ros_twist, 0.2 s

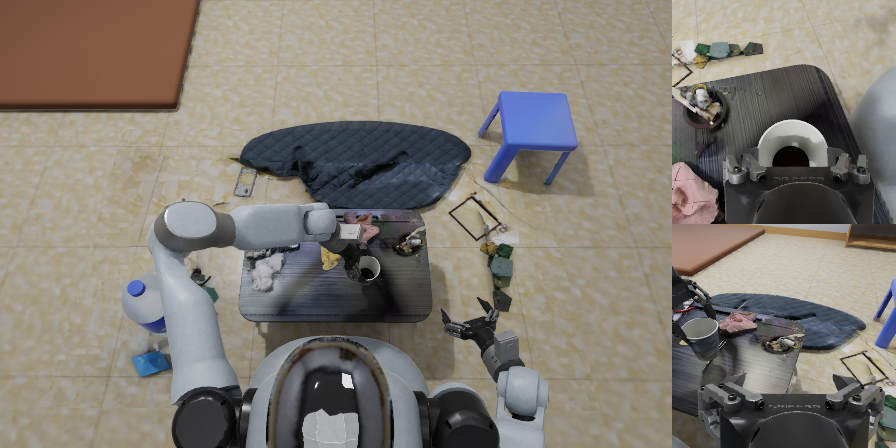R 300 -324 469, 79 22 -57, 28 -96 1, 102. L 428 -94 371, -12 -48 -87, -97 23 1, 75. Camera -16 -11 1585, 44 1 -90, 1 -100 -1

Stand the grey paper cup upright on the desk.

right_twist: {linear: {x: 0.000, y: 0.000, z: 0.000}, angular: {x: 0.00, y: 0.00, z: 0.00}}
right_gripper: {position: 0.102}
left_twist: {linear: {x: 0.068, y: -0.153, z: -0.017}, angular: {x: -0.02, y: -0.01, z: -0.09}}
left_gripper: {position: 0.070}
